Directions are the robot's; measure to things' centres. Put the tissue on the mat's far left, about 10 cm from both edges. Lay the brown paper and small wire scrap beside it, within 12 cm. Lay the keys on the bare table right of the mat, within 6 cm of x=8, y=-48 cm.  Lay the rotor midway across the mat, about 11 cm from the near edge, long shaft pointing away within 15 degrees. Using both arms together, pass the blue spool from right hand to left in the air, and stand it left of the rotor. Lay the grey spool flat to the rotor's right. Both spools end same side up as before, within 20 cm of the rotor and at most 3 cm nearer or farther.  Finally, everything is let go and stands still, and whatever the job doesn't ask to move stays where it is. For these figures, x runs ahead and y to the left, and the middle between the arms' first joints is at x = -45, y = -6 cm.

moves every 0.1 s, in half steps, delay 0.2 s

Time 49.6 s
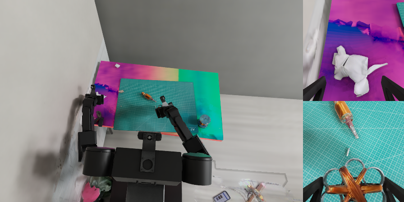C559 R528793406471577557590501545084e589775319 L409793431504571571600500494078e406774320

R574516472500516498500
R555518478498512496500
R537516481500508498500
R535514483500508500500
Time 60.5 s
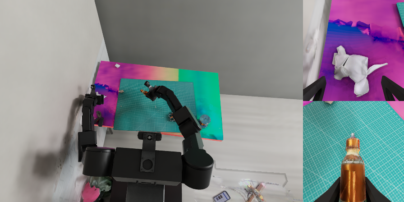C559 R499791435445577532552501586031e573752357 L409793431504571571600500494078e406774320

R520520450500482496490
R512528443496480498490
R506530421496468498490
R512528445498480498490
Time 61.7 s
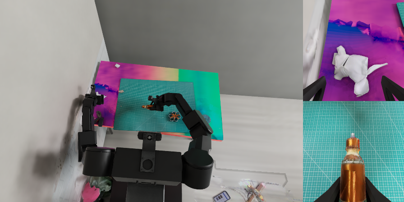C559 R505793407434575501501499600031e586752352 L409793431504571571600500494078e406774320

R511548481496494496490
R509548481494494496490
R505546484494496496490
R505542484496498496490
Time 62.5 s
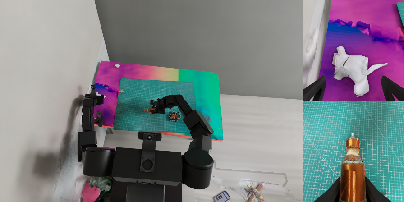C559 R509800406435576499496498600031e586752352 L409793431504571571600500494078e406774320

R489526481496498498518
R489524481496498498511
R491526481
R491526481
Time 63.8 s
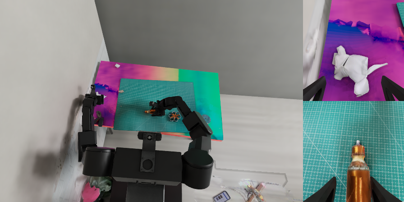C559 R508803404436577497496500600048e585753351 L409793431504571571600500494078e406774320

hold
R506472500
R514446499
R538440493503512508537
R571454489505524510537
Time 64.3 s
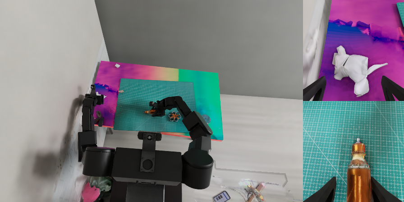C559 R507800402436577494495503600048e588754349 L409793431504571571600500494078e406774320

R591476477503526508523
R584488468502526506505
R568476469505526510500
R566472471505522510500
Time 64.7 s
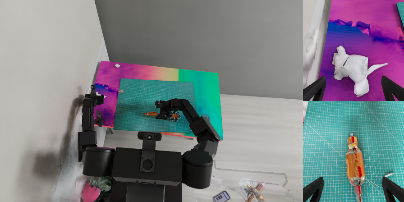C559 R518796399433574507512502599084e598756339 L409793431504571571600500494078e406774320

R578480472505524508500
R580480472507526510500
R576482470505524508500
R578486470504526506500
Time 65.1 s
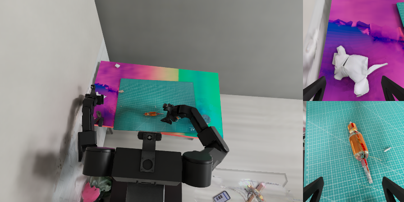C559 R529793393429568520529501596084e608758323 L409793431504571571600500494078e406774320

R576480472507526508500
R576486468506524504500
R578488470506524504500
R578484472508526505500
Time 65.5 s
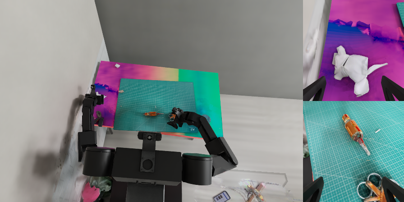C559 R542792386430563534546503589084e617758307 L409793431504571571600500494078e406774320

R578488474506524502500
R578492470506524500500
R578486474510526503500e522474420
R576490470508522501500
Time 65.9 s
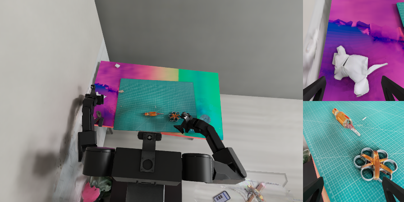C559 R553792382433559546559503581084e622755293 L409793431504571571600500494078e406774320

R578492474506524500500
R581486478508526499500
R576488476508524499500
R574494474508522499500
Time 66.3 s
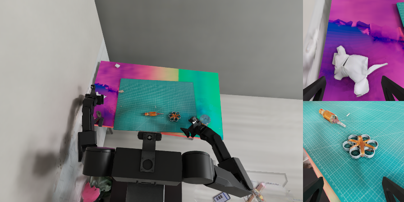C559 R567791376442553562574503567084e624751276 L409793431504571571600500494078e406774320

R577490478510524501500
R577492478508524499500
R577494480508522497500 L499510510
R579492484510524497500 L499522518
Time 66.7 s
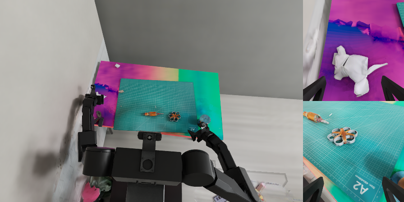C559 R580792370452547574585503552084e625747264 L409793431504571571600500494078e406773321

R577496488508524499500 L499528520
R576506496508524499500 L502530522
R583514506508528501500 L502532524
R567514505506524502500 L505530520
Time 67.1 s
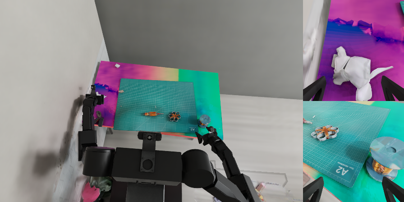C559 R593792367464542583592501539084e624745256 L408797434504570571600500495078e406773322

R541516515504518502500 L507530518
R522512530506516500500 L509528519
R512504529506512500500e479536512 L509524517
R502490522506504502500e489520509 L509518513
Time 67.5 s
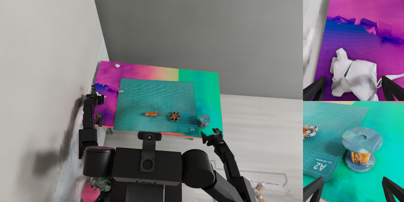C559 R603796368476540589597500525084e621747254 L407802437503570571600500495078e406772325

R507488512 L509508509498500500495
R509488511 L511504507498500500495
R509488511 L511498507500500500492
R509488511 L509498507500500500492
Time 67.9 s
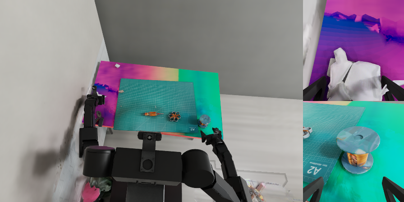C559 R602797370477539589597502524084e619751255 L408805438503571570600500495074e407772326

R509488511 L509496507502502500492
R507490510 L509496507502502500492
R504496506 L506498506500500498492
R502498502 L504500504500500500492
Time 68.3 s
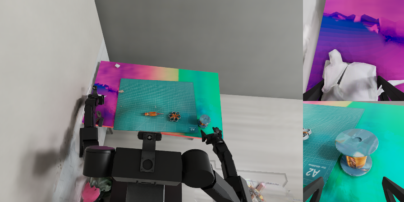C559 R602796371478538590597501524084e619751255 L408805438503571571600500495062e407772326

L502500502500500500492
L500502500500500500492
L500500500500500500492
L500500500500500500495
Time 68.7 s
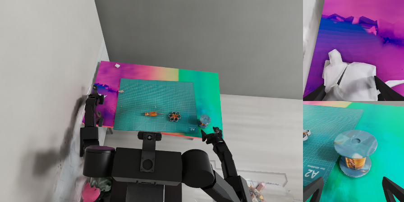C559 R602796371478538590597501524084e619751255 L409804439503571571600500495055e408772327

L502500500500500500495
L500496500500500500506
L502490500
L500474500
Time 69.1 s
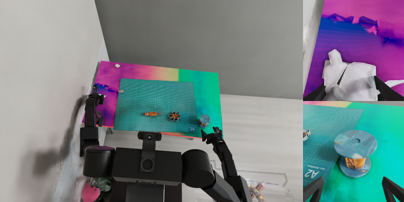C559 R602796371478538590597501524084e619751255 L409805439503571570600500495055e408772327

L500462502
L498458504
L496460506
L494464504
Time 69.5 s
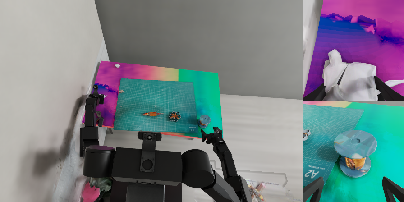C559 R602796371478538590597501524084e619751255 L410802438503572569600501494055e408772327

L492464505
L492464505
L492466505
L490466503
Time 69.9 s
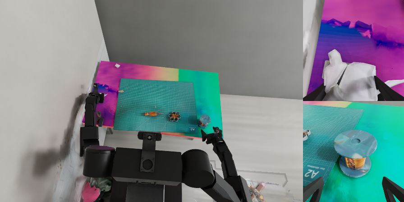C559 R602796371478538590597501524084e619751255 L411799438504572569600501494055e408772327

L490468503
L490474503
L488480503
L488484503
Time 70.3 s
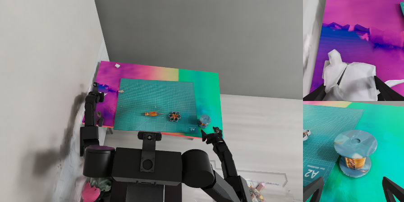C559 R602796371478538590597501524084e619751255 L411796439504572569600501494055e408772328

L488484503
L488484501
L488484501
L488488501
L490492501
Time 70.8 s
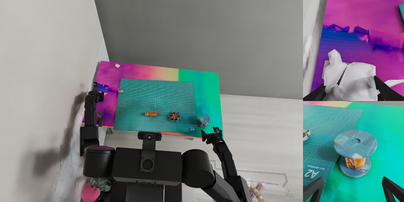C559 R602796371478538590597501524084e619751255 L411795439504571570600501494054e407772328

L494496500
hold
hold
hold
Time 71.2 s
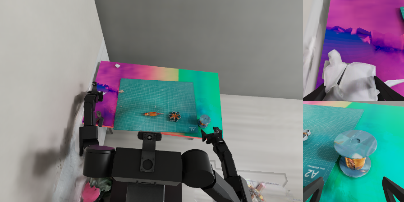C559 R602796371478538590597501524084e619751255 L409794439503571570600501494054e408771328

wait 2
L527490508
L551482518
L580482528
L600496529502506498500
L600508523
L567510515
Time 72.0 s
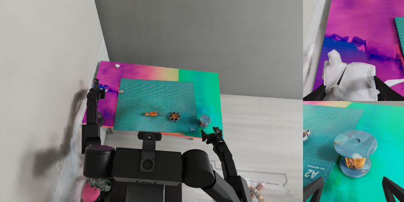C559 R602796371478538590597501524084e619751255 L418790443502570571600501496054e411772332

L569506517
L574510521
L596514525
L577518516496504498500
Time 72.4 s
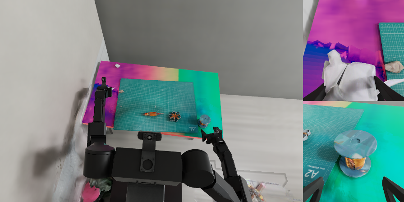C559 R602796371478538590597501524084e619751255 L428789447502569572600501496054e418773336

L569522513
L569524517
L592522523496504498500
L579518516496504498500
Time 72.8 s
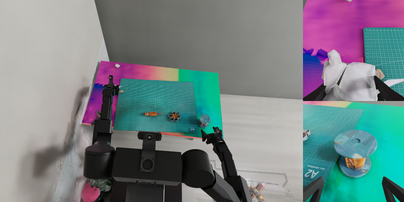C559 R602796371478538590597501524084e619751255 L440790451501570572600501497054e426773341

L569522513
L569528515
L594530519496504498500
L577522512496506498500
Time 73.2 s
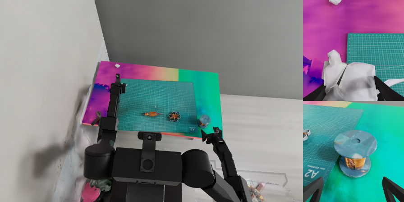C559 R602796371478538590597501524084e619751255 L451791455501570572600501497054e433772345

L565526509494504500500
L555532510
L563532509
L560526504496506500500
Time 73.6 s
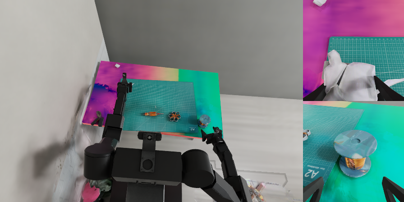C559 R602796371478538590597501524084e619751255 L461793459502570572600500497054e440770349

L540530501
L526536498
L528538496
L532532496
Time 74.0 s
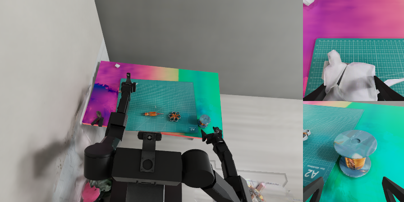C559 R602796371478538590597501524084e619751255 L466796461503569572600500496054e444769351

L530526498
L524524498
L524526494
L521528492e500496504
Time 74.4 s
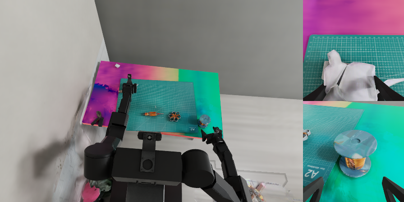C559 R602796371478538590597501524084e619751255 L468800461503570572600500496054e445769352

L521524492e498496504
L516520493496504502519
L504512496496500502519
L500510498498500502512
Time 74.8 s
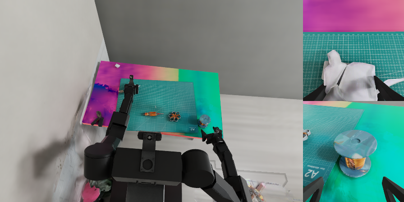C559 R602796371478538590597501524084e619751255 L471802461504570571600499495060e445768352

L502510498
L502512496
L502510496
L504508498
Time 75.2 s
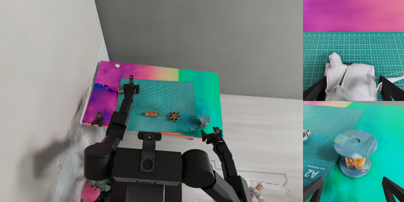C559 R602796371478538590597501524084e619751255 L471802461504570571600500495071e445768353

L504506498
L504504498
hold
hold
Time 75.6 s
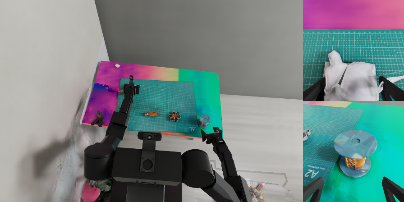C559 R602796371478538590597501524084e619751255 L471803460504571571600500495071e445768353

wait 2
L501472492
L501444486
L491396487506490500495
L474384480504480500495
L464412471506482500492
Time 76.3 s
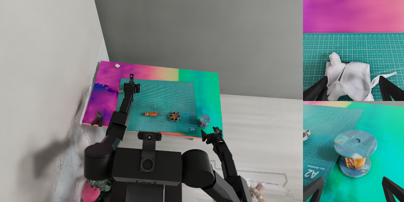C559 R602796371478538590597501524084e619751255 L471793459501572569600500498070e445769352

L453442465508486499493
L438472454502484500500
L449492468500488500500
L454514479502490500500
